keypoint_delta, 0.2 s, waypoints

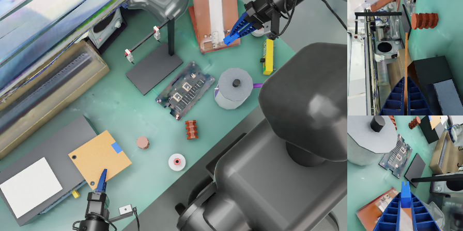R 204 1015 477, -67 65 -36, -73 -67 17, 16. L -226 1075 20, 8 29 95, -3 96 -28, 4. Camera 1202, 0 98 19, 100 0 0

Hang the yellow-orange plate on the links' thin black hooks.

R500501500489488503512509498 L500475496500498501500506499
